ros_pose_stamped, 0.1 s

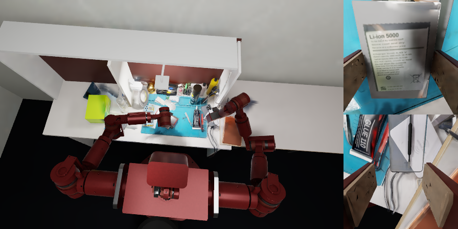R 425 -255 160, 13 6 -99, 43 -90 0, 40. L 409 39 40, 7 -5 -100, -46 -89 2, 56. Camera 35 -10 1263, 33 2 -94, 9 -100 1
right_pose: {position: {x: 0.4253, y: -0.2552, z: 0.1603}, orientation: {x: -0.973, y: -0.219, z: -0.071, w: 0.014}}
right_gripper: {position: 0.0401}
left_pose: {position: {x: 0.4091, y: 0.0388, z: 0.0400}, orientation: {x: 0.971, y: -0.235, z: 0.040, w: 0.018}}
left_gripper: {position: 0.0562}

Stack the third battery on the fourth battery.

right_pose: {position: {x: 0.4251, y: -0.2556, z: 0.1581}, orientation: {x: -0.973, y: -0.221, z: -0.070, w: 0.014}}
right_gripper: {position: 0.0400}
left_pose: {position: {x: 0.4234, y: 0.0145, z: 0.0390}, orientation: {x: 0.971, y: -0.231, z: 0.066, w: 0.015}}
left_gripper: {position: 0.0448}
